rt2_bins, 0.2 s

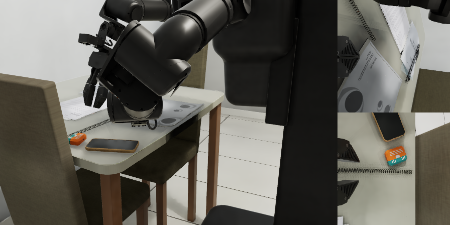R 465 131 88, 6 40 -91, 99 -16 0, 33. L 318 85 67, 52 -74 -42, -82 -57 0, 0. Camera -264 1063 439, 41 -86 -31, -90 -43 0

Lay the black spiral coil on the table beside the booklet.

1 128 128 128 128 128 128 174 128 128 128 128 128 128 255
